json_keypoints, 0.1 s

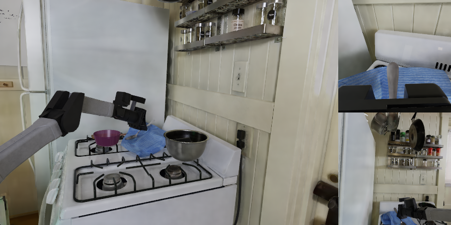R 654 320 99, 93 17 -32, 16 -99 -6, 10. Camera 83 -547 380, 63 75 -18, 77 -64 4
{"arm": {"points": [542.2, 298.9, 137.3, 651.5, 334.4, 99.7, 656.4, 304.7, 97.9]}}

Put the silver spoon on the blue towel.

{"arm": {"points": [541.0, 299.3, 135.5, 650.5, 332.0, 96.6, 654.5, 307.4, 95.2]}}
